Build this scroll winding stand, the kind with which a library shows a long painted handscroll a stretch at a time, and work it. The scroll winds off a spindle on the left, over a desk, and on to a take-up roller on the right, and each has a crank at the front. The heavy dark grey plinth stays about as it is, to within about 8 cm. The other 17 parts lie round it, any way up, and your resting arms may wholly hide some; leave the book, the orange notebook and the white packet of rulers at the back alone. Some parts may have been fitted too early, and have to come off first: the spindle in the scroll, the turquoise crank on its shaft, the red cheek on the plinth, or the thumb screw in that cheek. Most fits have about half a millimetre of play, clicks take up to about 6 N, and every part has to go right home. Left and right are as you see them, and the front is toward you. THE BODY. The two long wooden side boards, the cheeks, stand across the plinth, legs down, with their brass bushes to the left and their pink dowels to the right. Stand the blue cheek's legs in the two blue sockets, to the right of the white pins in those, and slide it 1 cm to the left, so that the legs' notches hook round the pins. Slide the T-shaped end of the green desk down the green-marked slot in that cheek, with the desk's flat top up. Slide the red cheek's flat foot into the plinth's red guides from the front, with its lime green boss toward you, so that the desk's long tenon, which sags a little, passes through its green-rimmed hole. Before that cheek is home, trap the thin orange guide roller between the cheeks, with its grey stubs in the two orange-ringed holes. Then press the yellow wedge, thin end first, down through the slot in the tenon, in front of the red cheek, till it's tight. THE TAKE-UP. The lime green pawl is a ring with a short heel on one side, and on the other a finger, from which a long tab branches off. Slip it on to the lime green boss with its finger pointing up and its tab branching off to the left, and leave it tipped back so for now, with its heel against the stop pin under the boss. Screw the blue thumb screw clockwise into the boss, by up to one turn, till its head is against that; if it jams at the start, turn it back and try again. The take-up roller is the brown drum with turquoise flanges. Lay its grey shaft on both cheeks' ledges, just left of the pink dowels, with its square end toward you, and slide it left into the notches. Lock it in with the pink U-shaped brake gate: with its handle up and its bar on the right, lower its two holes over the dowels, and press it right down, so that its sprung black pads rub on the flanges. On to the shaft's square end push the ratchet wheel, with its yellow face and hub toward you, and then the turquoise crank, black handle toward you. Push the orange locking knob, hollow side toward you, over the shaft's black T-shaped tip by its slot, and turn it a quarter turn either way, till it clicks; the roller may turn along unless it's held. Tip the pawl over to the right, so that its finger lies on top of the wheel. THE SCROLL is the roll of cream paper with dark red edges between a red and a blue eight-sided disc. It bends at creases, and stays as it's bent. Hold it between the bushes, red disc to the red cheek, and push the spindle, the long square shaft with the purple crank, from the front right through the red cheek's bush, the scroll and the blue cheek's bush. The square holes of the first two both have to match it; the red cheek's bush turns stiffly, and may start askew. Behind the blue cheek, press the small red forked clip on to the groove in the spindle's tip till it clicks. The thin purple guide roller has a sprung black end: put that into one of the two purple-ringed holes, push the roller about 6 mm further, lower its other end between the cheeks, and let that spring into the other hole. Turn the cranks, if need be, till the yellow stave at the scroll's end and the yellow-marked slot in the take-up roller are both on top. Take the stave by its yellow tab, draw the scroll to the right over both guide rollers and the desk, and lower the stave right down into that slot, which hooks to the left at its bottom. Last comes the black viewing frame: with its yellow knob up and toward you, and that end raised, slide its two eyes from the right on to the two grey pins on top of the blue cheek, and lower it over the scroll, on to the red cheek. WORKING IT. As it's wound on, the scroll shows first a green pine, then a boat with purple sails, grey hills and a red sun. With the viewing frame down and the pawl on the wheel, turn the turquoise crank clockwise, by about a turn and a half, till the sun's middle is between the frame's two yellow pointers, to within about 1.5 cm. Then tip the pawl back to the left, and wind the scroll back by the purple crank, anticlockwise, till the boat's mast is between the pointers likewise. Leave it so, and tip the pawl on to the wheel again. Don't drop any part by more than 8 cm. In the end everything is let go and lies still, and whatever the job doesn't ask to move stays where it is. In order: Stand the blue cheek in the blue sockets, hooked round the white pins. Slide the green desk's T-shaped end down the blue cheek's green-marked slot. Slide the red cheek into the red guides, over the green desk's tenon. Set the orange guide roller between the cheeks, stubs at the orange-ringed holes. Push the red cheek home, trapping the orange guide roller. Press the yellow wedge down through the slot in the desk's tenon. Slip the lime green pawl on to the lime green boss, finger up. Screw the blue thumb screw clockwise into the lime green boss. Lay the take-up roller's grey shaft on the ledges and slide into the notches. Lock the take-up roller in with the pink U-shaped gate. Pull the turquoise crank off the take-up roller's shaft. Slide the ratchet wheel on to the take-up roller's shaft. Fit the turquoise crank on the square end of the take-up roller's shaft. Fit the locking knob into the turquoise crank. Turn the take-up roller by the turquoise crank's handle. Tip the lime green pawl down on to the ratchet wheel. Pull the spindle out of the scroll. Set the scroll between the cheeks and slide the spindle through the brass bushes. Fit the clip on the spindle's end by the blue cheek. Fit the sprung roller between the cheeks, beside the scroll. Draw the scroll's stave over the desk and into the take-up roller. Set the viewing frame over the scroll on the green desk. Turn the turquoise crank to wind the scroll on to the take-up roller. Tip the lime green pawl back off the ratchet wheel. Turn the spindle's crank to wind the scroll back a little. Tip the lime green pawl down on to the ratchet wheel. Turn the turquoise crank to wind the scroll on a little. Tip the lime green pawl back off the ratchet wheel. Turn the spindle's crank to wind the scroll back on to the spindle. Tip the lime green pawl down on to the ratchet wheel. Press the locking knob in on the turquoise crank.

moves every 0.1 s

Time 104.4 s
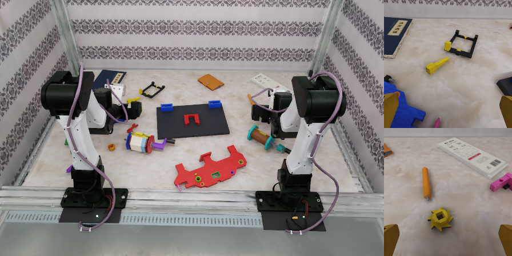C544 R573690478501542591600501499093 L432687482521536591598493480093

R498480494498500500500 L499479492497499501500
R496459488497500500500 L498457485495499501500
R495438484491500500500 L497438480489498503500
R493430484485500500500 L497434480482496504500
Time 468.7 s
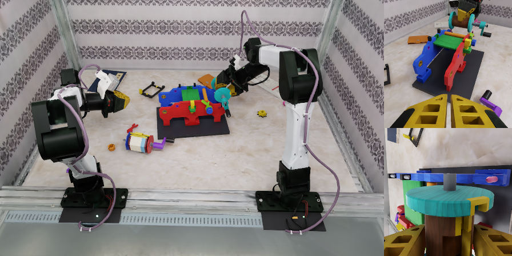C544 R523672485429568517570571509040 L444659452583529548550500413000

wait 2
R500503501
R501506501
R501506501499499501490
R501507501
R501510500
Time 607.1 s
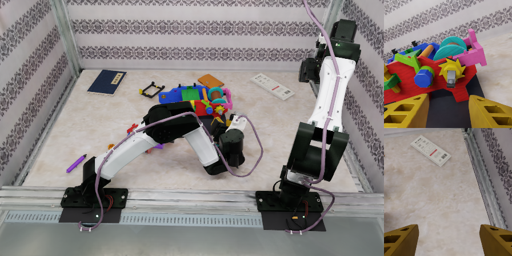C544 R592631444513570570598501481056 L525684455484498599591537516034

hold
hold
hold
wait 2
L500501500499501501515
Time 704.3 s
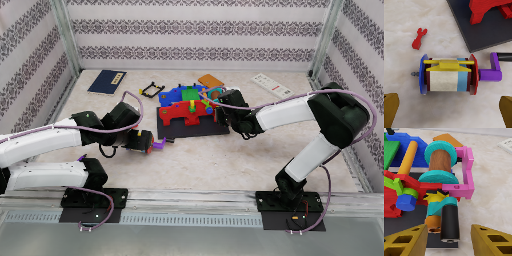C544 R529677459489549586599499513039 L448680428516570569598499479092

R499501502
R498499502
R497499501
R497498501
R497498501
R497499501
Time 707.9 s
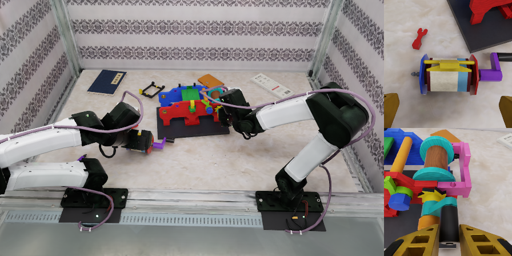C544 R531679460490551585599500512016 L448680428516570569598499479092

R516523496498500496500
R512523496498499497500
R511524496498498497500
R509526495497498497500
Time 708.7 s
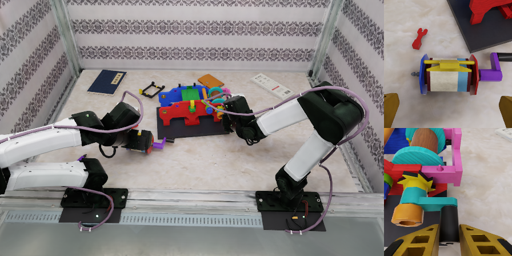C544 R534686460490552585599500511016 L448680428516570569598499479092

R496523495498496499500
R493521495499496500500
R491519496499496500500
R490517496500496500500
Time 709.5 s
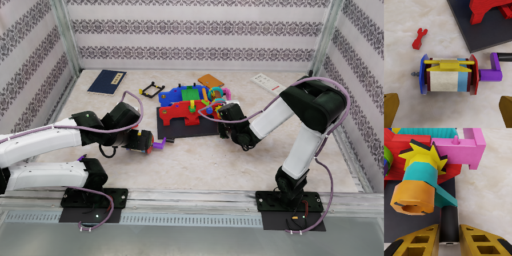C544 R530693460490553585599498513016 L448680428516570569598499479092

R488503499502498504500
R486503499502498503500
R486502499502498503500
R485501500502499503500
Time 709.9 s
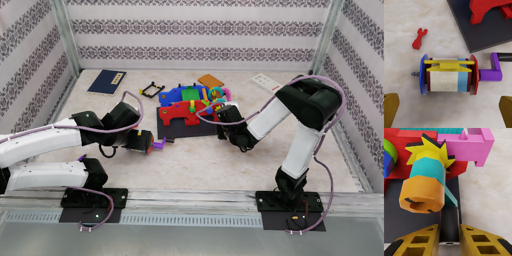C544 R529694460490552585599499512016 L448680428516570569598499479092

R484500500502499503500
R485500500502498503500
R488499500502498503500
R491498501502498503500
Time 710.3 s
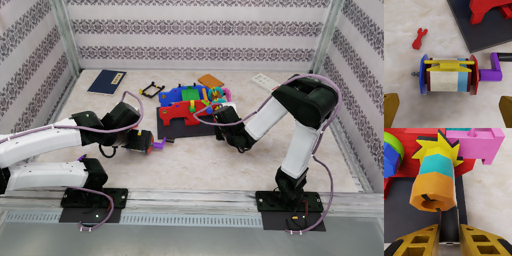C544 R527695459491552585599498512016 L448680428516570569598499479092

R491498501502498503500
R491498501502498503500
R491498500502498503500
R491498501502498503500
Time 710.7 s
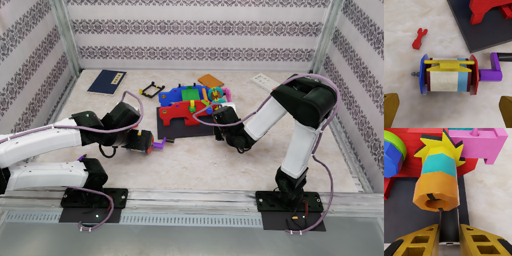C544 R527695459490551585599499512016 L448680428516570569598499479092

R493497501502499503500
R495497501
R496497501
R497497501
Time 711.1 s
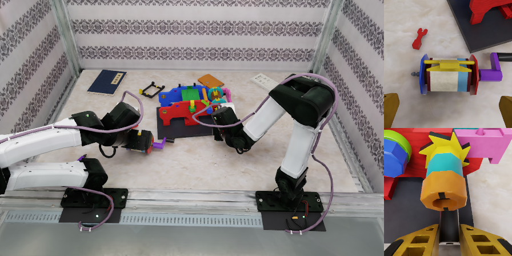C544 R526695459489551585599500513016 L448680428516570569598499479092

R498497501
R498497501
R498497501
R498497501
R499497501
R499497501
R499497501
R499497501
R499497501
R499498501
R499498501
R499498501
R499498501
R500498501
R500498501
R501502499499500499490
R503506497498500498490
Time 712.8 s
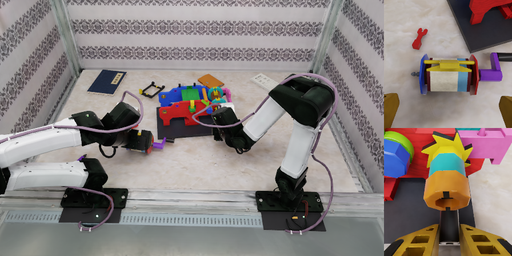C544 R525695459489551586599501513016 L448680428516570569598499479092

R503506497498500498519
R503506497498500498520
R504507497498500498515
R509514494495501495500
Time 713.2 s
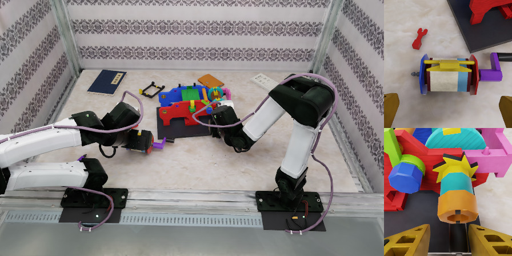C544 R523692461486546588599505514034 L448680428516570569598499479092

R511518493493501493500
R511518493493501493500
R511517493493501493500
R510516493494501494500
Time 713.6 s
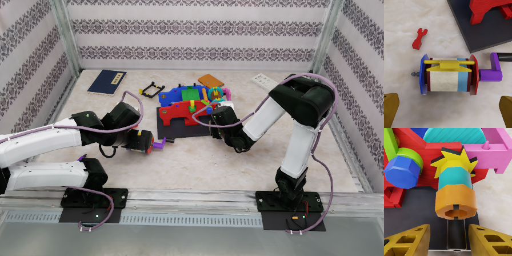C544 R524693460487548587599503514034 L448680428516570569598499479092

R516514485494503493500
R520511479494505493500
R520508480495506494500
R516498482499506496500
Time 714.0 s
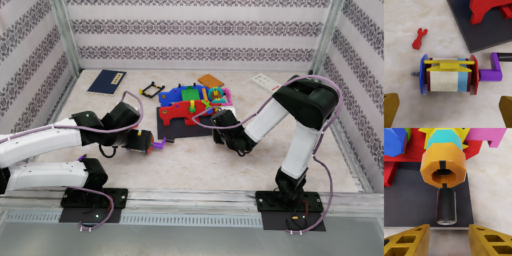C544 R527697455490554583599499512034 L448680428516570569598499479092

R513492485501505498500
R505485488503502501500
R496478492505499504500
R497483496505499503500
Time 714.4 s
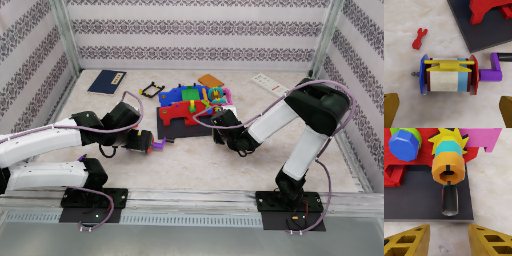C544 R525692452487553584599502514034 L448680428516570569598499479092

R500490498504501501500
R504496499502502499500
R505496499502502499500
R505496500502502499500
R505496500502502499500
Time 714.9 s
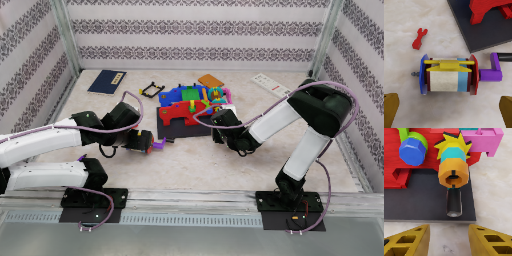C544 R525691452487552585599502514034 L448680428516570569598499479092

R504496500502502499500
R504498499
R503499499
R502501499
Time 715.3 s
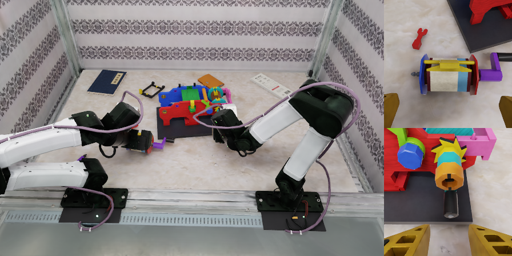C544 R526690452488550586599501513034 L448680428516570569598499479092

hold
hold
hold
R502491499497499501500
R503480498494498502500
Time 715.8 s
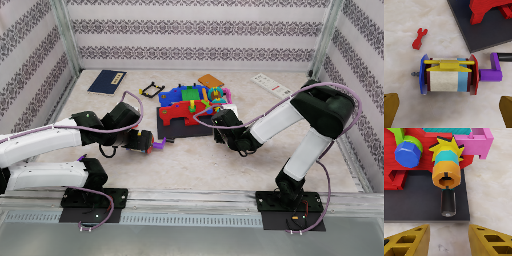C544 R527690451489551585599500513034 L448680428516570569598499479092

R502469499491498504500
R497463501489497505500
R490464505485496505500
R486469505481495504500
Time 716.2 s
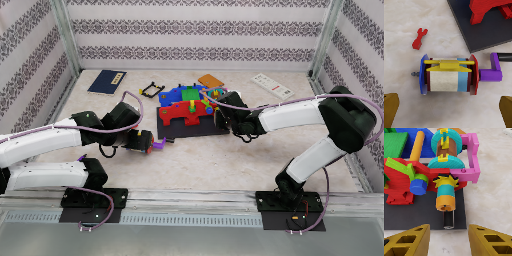C544 R526675453486555582599507513034 L448680428516570569598499479092

R478477510479495504500
R473486511480495504500
R472498510480496502500
R481506504484496501500
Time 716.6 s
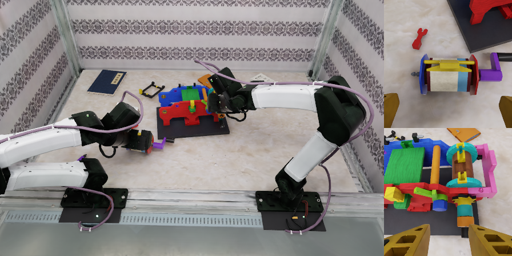C544 R519668458482566573598512513034 L448680428516570569598499479092

R483503504488497502500
R484501506490498504500
R481498509491499504500
R481497510493499504500
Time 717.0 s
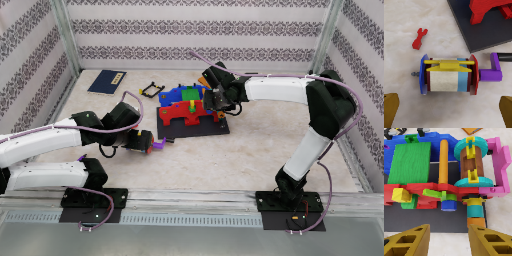C544 R516668459482571568598513513034 L448680428516570569598499479092

R484498508494499504500
R486499507494499504500
R486499507494499504500
R486498508494499504500
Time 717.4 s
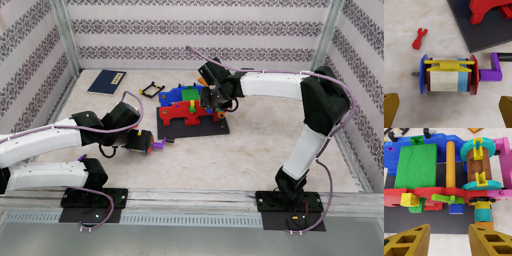C544 R513667461481573565598515512034 L448680428516570569598499479092

R486498509495499504500
R489499507495499503500
R491500506496499503500
R492501504497499503500
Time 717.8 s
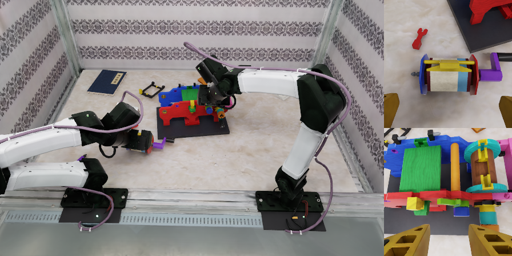C544 R512667461480574564598516512034 L448680428516570569598499479092

R493500504497499503500
R493500505497499503500
R493500504497498503500
R494500504498499502500
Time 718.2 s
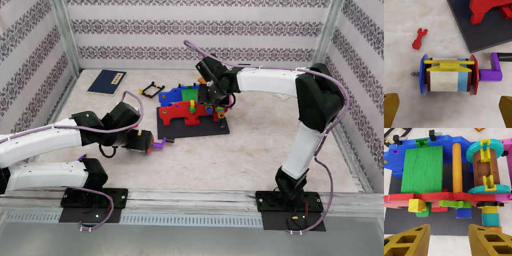C544 R511667462479575563598517512034 L448680428516570569598499479092

R496500502
R497500501
hold
hold
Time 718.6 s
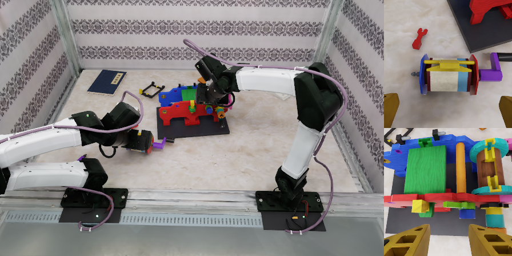C544 R510667462478576562598518513034 L448680428516570569598499479092

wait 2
R498503507501500501500
R496505513502500502500
R494506517503499502500
R493502515504499503500
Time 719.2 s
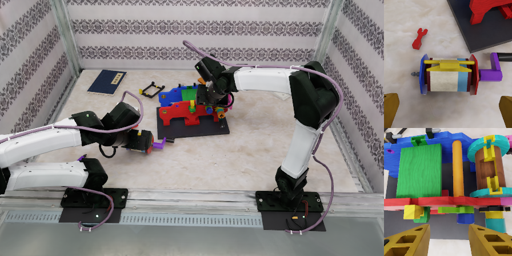C544 R510670465479577561598518511034 L448680428516570569598499479092

R491500513505498503500
R491499511505497503500
R492501511504497502500
R494502510504497501500
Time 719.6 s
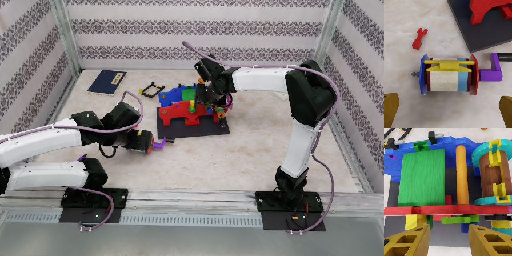C544 R509671467478575562597520511034 L448680428516570569598499479092

R497504507503498500500
R498504504502499499500
R500507503501499498500
R500506502
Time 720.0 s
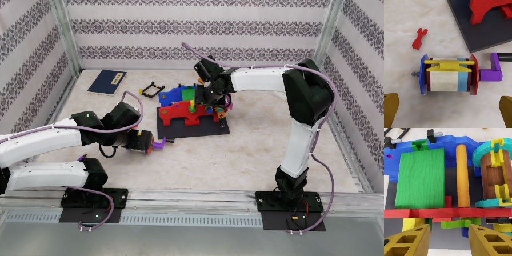C544 R508673468478576561597519511034 L448680428516570569598499479092

R500504502
R500502502
R500501502
R500501502
R500501502
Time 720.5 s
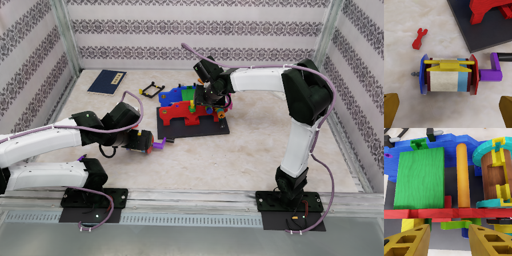C544 R508673468478576562597519511034 L448680428516570569598499479092

R500501502
R501502501
R502503500
R503504499
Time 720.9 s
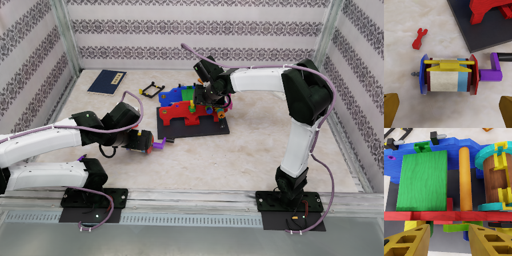C544 R508673469477575562597519513034 L448680428516570569598499479092

R502503499
R502502500
R502502500
R502502499
R502502499
R502502499
R502502499
R502502499
R501502499
R501502499
R501502499
R501502499
R501501499
R501501499
R501502499
R501502499
R506501499499498500500
R510500499499496500500
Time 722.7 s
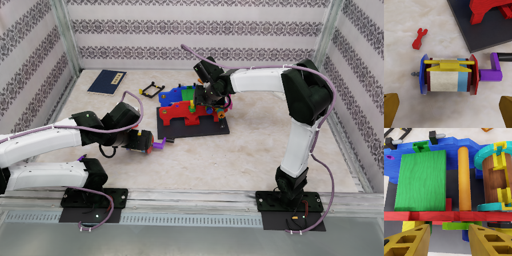C544 R508673469477574563597519513034 L448680428516570569598499479092

R514499499500496500500
R518499500499497501500
R519499501
R515497501500497502500
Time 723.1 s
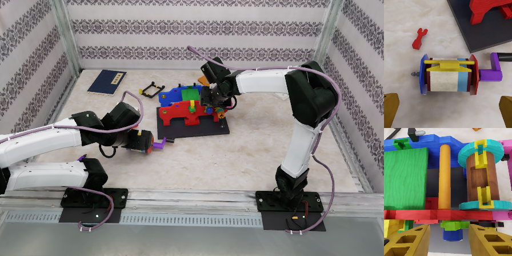C544 R515675469480576562598516512034 L448680428516570569598499479092

R511494501501496503500
R506486501502495505500
R502479503504494507500
R501476503505494508500
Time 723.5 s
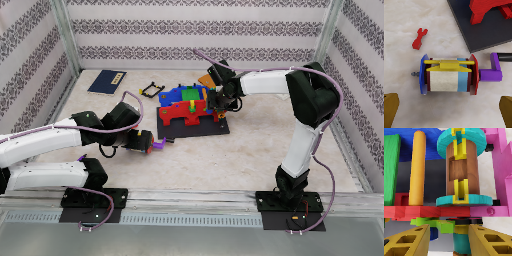C544 R521679469482578560598513511034 L448680428516570569598499479092

R505480503505496507500
R507482503504498507500
R510486497501500503500
R515491491497503499500
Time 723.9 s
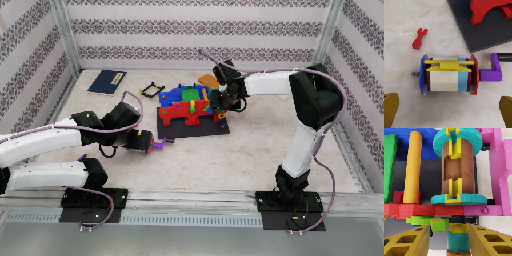C544 R522679469479578559598516513034 L448680428516570569598499479092

R513480487498503499500
R510468484500503500500
R508461488503502502500
R498453497508501506500
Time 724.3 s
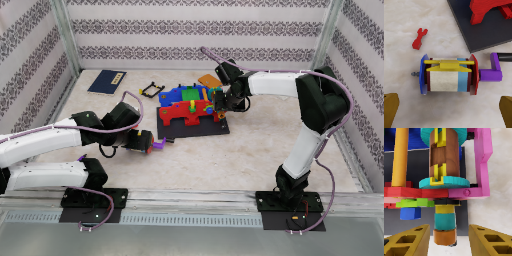C544 R526677465484581557599512510035 L448680428516570569598499479092

R493458503508500508500
R491464505507500508500
R491469504506500507500
R491471504506500507500
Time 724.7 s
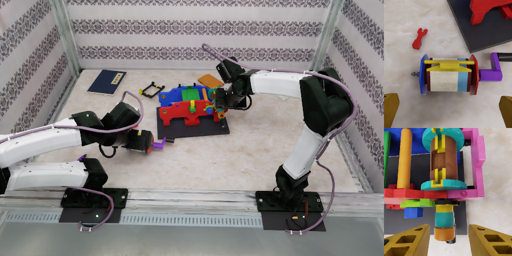C544 R527674464484580558599512510035 L448680428516570569598499479092

R491470505506500507500
R490470505506499508500
R491473504506499507500
R493483501504499505500
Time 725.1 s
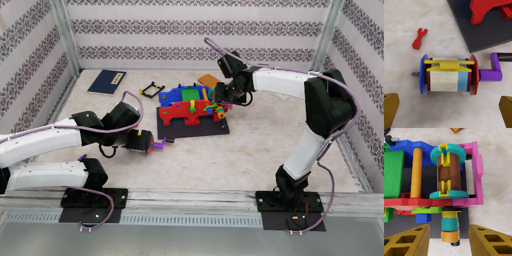C544 R526668466481576562598516510035 L448680428516570569598499479092

R495494500501499503500
R496500500
R497501500
R497501501
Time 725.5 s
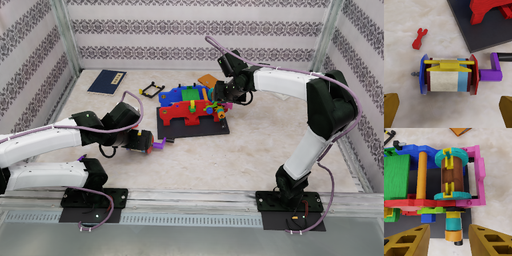C544 R525666466480575563598518511035 L448680428516570569598499479092

R498502501
R499502501
R499502501
R500502501
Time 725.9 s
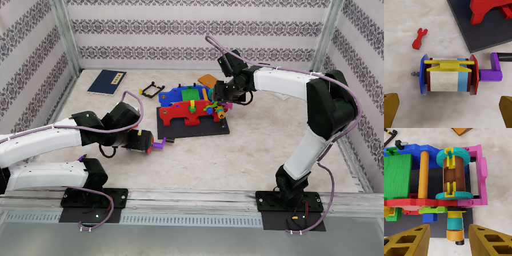C544 R525666465479575562598518511035 L448680428516570569598499479092

R500502501
R500502501
R500502501
hold
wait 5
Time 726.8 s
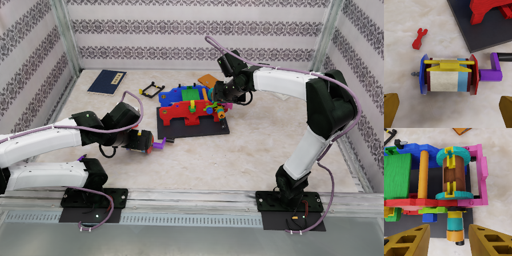C544 R525667466479575562598518511035 L448680428516570569598499479092

R499498491504493502540 L509503507500503499500
R498496481507486504540 L518507514501507497500
R496495472510480505525 L518511517501506498500
R494490468513476506500 L516513517501506498500
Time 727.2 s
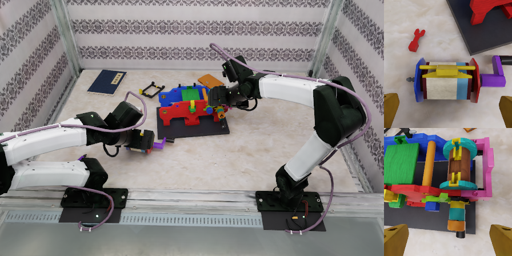C544 R525667460470572563595521522076 L450683431515571569598500478092

R489489471515474507500 L515509517502505497500
R486493472515473507500 L514507518502504496500
R482499473515473506500 L512507517503504496500
R478501474515473507500 L512508517503504496500
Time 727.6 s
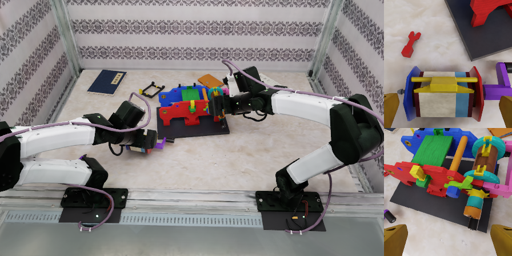C544 R522667452451562561586523545077 L451687436516571569598500478092

R474503476516473507500 L503512512500501499500
R471504477516472508500 L496514508498498502500
R467506478517472509500 L497511504498499502500
R465507479517473509500 L499506502
